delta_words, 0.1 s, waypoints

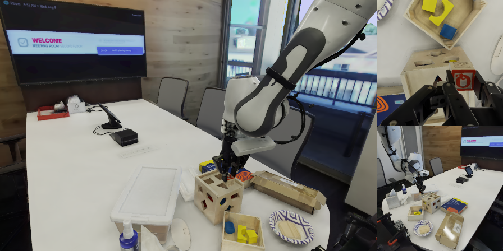R 148 420 622, -1 100 2, -91 0 -41, 30. Camera 637, 1 35 94, 100 -2 0

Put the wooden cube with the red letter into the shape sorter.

R left 32 down 7 away 59 tipnear 1 ccw 6 tipright 1 close 29
